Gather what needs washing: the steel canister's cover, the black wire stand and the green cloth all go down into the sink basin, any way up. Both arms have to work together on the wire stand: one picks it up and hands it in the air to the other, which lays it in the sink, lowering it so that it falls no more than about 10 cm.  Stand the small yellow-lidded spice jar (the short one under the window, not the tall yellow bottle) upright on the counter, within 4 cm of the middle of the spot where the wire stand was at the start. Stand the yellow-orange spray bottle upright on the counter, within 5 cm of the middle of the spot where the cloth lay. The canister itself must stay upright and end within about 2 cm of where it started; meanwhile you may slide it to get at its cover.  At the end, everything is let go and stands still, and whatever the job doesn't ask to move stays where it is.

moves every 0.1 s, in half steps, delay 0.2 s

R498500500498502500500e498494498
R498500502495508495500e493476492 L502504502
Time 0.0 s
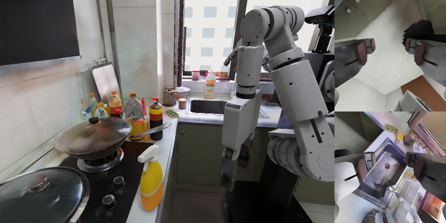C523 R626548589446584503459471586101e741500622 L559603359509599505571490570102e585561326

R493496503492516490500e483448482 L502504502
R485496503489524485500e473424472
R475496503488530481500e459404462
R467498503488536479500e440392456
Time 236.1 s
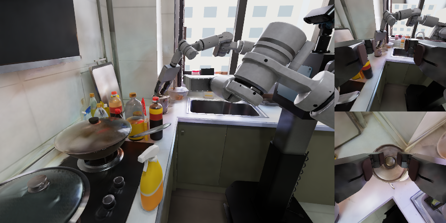C523 R485600580462585537570501572050e603496565 L537537433499514599600500501101e605545287

R498506500500500500493
R500506500500500500492
R500504500500500500495
R500506500500500500494
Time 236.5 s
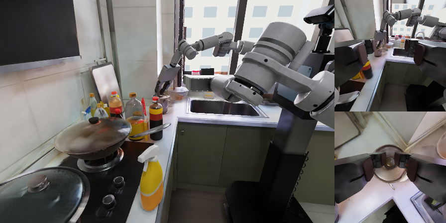C523 R485600581462585537570500572032e603496565 L537537433499514599600500501101e605545287

R500504500500500500496
R500502500500500500493
hold
hold
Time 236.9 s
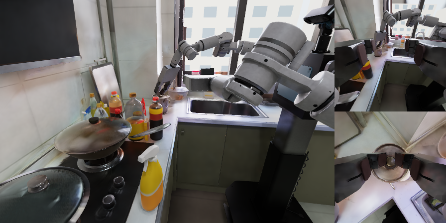C523 R485601580462585537570500572018e603497565 L537537433499514599600500501101e605545287

R507502497
R515502497
R517500496
R515500497
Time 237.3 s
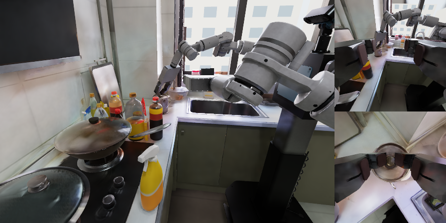C523 R486601579462585536569500572018e603496565 L537537433499514599600500501101e605545287

R511500496
R511498496
R511500496
R509502498
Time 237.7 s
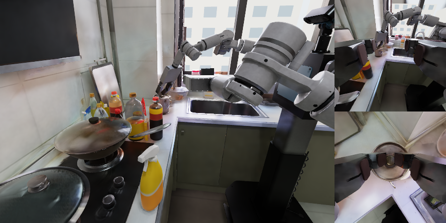C523 R489601578462585536569500572018e605493567 L537537433499514599600500501101e605545287

R509502498
R507502497
R506500499
R506500499
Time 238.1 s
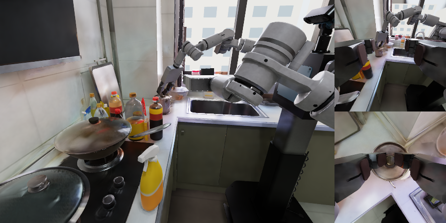C523 R490601578461585536569500572018e606492568 L537537433499514599600500501101e605545287

R506500499
R504502499
R505502497
R505500497
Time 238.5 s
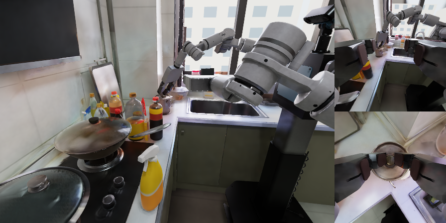C523 R492601578461585536569501572018e606491568 L537537433499514599600500501101e605545287

R504500499
R504502499
R504502499
R504502499
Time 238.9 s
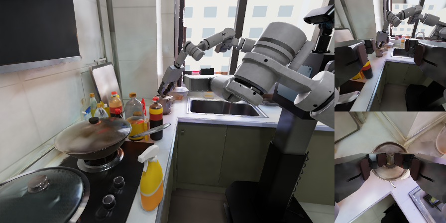C523 R492601577461585536569501572018e607490569 L537537433499514599600500501101e605545287

R504502499
R504500499
R506500499
R504502499
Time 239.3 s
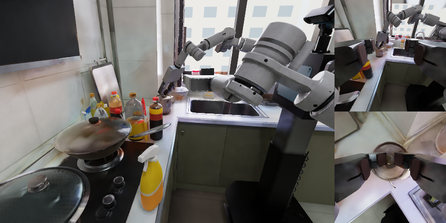C523 R493601577461585536569501572018e607489569 L537537433499514599600500501102e605545287

hold
hold
hold
hold
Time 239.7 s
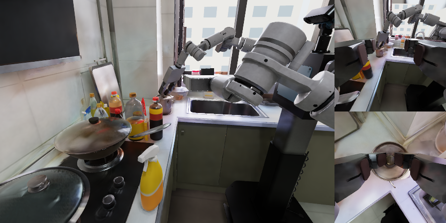C523 R494601577461585536569501572018e607489569 L537537433499514599600500501101e605545287

hold
hold
R500498500
R500496500
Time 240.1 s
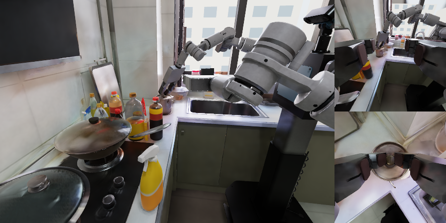C523 R494601577461585536569501572018e607489569 L537537433499514599600500501101e605545287

hold
hold
hold
hold
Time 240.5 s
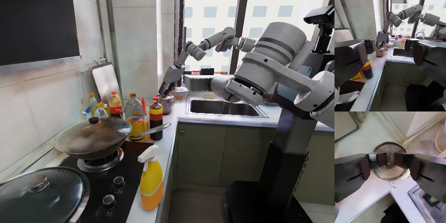C523 R494601577462585537570500572018e608489569 L537537433499514599600500501102e605545287

hold
hold
hold
hold
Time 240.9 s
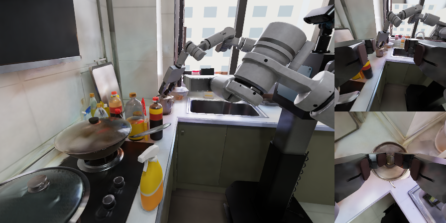C523 R494601577462585537570500572018e608489569 L537537433499514599600500501101e605545287

hold
hold
hold
hold
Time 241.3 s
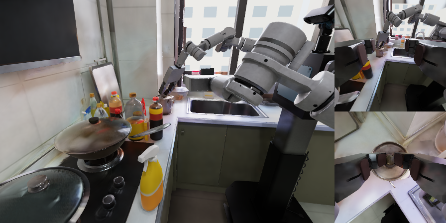C523 R494601577462585537570500572018e608489569 L537537433499514599600500501101e605545287

hold
hold
hold
hold
